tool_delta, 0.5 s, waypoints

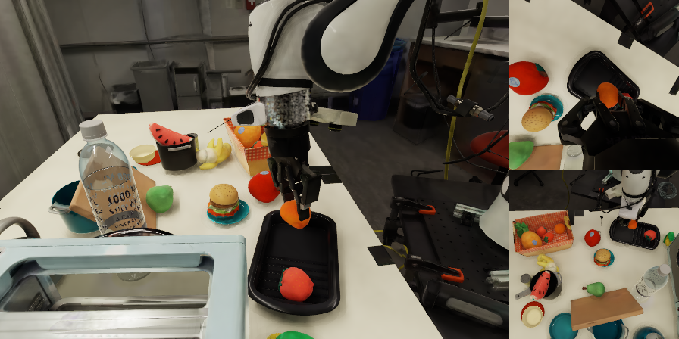R 70 338 436, 13 98 -16, 44 -20 -87, 42. Camera 439, -1 50 87, 100 2 0

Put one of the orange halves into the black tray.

R496542562504496503460
